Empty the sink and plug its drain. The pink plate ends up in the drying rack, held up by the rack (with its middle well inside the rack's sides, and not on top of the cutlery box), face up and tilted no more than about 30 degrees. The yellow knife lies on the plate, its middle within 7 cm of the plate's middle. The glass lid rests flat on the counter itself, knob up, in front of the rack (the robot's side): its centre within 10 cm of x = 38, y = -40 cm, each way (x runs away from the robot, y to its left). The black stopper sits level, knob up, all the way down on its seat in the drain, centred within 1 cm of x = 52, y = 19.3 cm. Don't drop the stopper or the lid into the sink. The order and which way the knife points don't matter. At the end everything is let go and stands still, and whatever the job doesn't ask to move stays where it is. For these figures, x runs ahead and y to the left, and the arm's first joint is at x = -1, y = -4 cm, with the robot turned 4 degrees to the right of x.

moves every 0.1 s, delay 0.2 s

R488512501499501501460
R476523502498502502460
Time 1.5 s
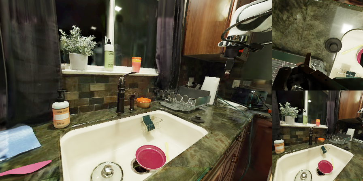C511 R631507409505599511434512426089e661431287

R456542504497503503460
R441555505496504504461
R432564506495505504470
R430568507495506504479
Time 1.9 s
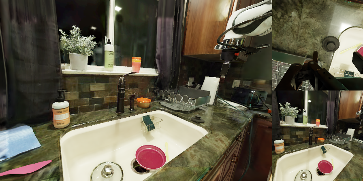C511 R625513409504600509433509426062e659430290

R432569507494507504488
R434570507494507504500
R437571507494507505500
R438572507495507505500
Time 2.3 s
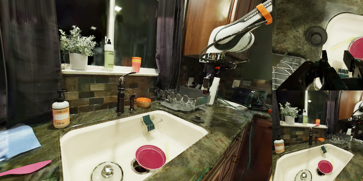C511 R605533410500600504430503429036e651427305

R441574507495507504500
R442575507495507504500
R443577507495507504500
R444579507495507504500
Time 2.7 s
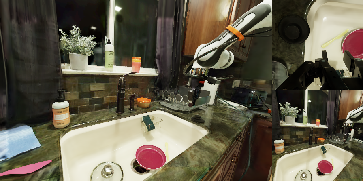C511 R587555410495600499426495432036e638427321

R447581507495506504500
R449583507495505504500
R452586507495504504500
R453588506495504505500
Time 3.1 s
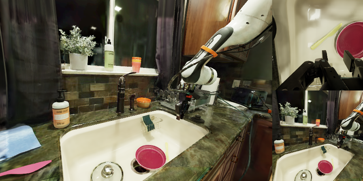C511 R572577409491599494422489438036e622434338

R459582506495504505500
R464575506496504505500
R472558508497503504500
R477543508498503504500
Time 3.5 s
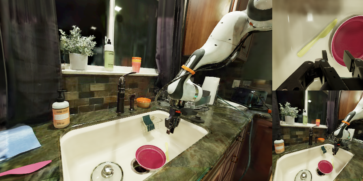C511 R560601407487599489420483442036e608447352

R484524509499502504500
R489511508500501504500
R492502508500500503500
R494499506
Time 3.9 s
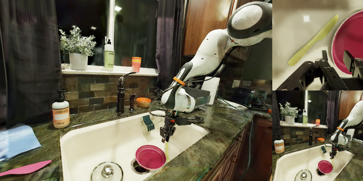C511 R555615407486598487419481445036e602457361

R495498505
R496499503
R497500502
hold
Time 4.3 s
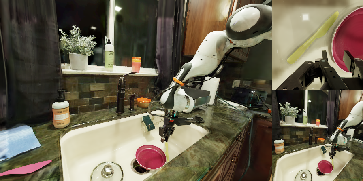C511 R554615408484598487419480444036e602458362

hold
hold
hold
hold
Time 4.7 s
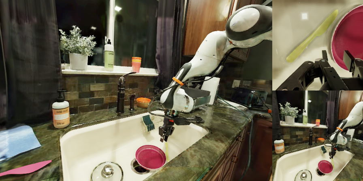C511 R553615409483598487420479445036e602459362

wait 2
R497512497
R493524495500501499500
R491535494
R491541496
R492538498
R493532500
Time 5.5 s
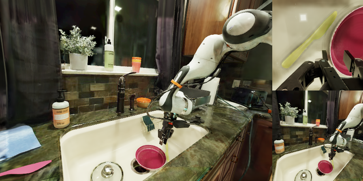C511 R552620407483598485419478445036e600462364

R495522502
R496515504
R497508504
R498503504
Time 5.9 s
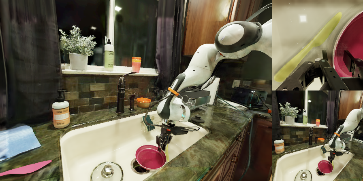C511 R550630405484598485419479445036e598470367

R498501503
R499500503
R499500502
hold
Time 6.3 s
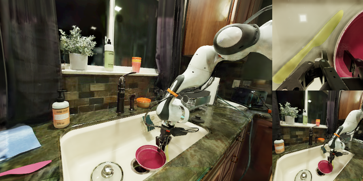C511 R550631406484598485419478445036e597471368

hold
hold
hold
hold
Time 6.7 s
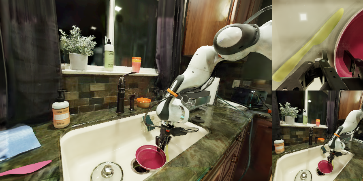C511 R549631407484598487419479445036e597471368

hold
hold
hold
hold
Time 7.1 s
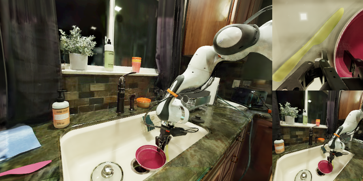C511 R549631406484598487419479445036e597471368

R502500500
R502500500
R502500500500500499464
R502500500500500499464
R502500500500500499468
R501500499500500500477
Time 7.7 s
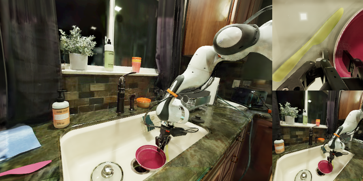C511 R549631406484598487419479445028e597471367

R501500499500500500486
R501499499500500500495
hold
hold
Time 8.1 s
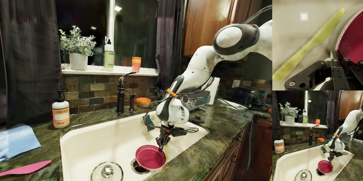C511 R550631407484598487419480445003e596471367

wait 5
R505487499
R510476498
R518456498
R523439499
R529423502499502501497
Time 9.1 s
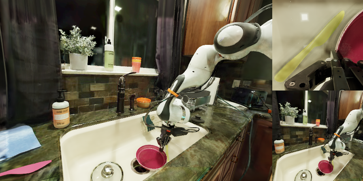C511 R551629406485598488419480445003e598469366

R532413502498504501497
R535406505497507501497
R536403507497509501497
R536403509497510501497
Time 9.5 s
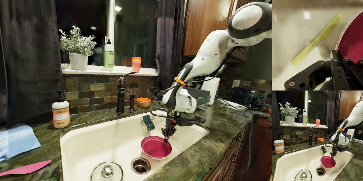C511 R558612409483598490417481447003e605455360

R535404509498511500497
R535405509498511500497
R535406509498511500497
R536408512498512501497
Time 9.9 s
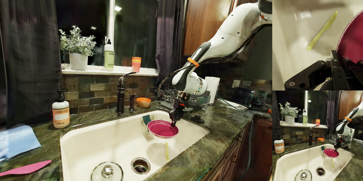C511 R568585414481598491413479456003e617439347

R539410516498512500497
R543415523499513500497
R546420530499513500497
R549428540499514500497
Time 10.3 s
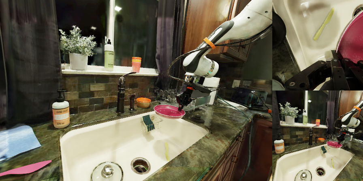C511 R578560419479597493408477467003e630430334

R552435548498514500497
R556447557498515499497
R558457564498515499497
R559470570498514498497
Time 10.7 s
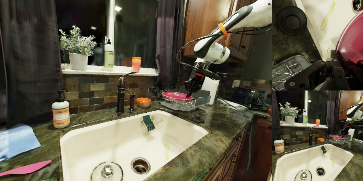C511 R592540430475597497405475480003e638428327

R559481575497513498497
R557494579497512498497
R554503582496512499497
R553509584497511499497
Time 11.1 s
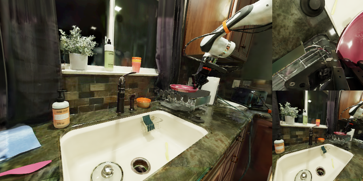C511 R611530447474597502404474494003e639429332

R553512585497510500497
R548512580497508500497
R543510573497506500497
R532507560498504500497
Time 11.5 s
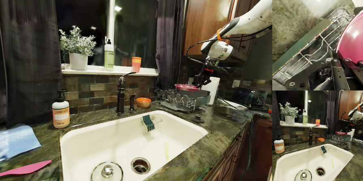C511 R628532467474597504404474508003e637436348

R523505548498503500497
R512501532
R505499521
R501497513
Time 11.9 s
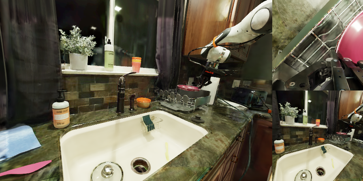C511 R639535482475597505405474515003e637444362

R499496509
R500496507
R500497506
R501497506
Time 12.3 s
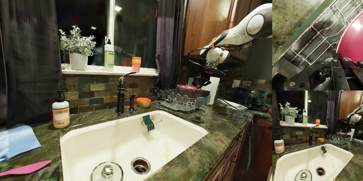C511 R640535485475597505404474515003e637447365

R501498506
R500498504
R500498502
hold
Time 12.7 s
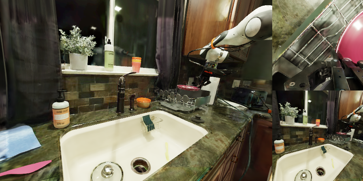C511 R640535486474597503404474514003e638449366

hold
hold
hold
hold
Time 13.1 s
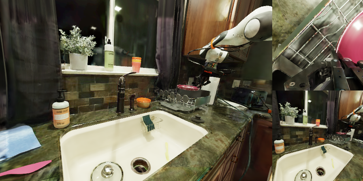C511 R640535486475597504404474515003e637449367

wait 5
R501516496
R502532494
R502545495
R501552498
R499547501503498500497
R498540503503498500497
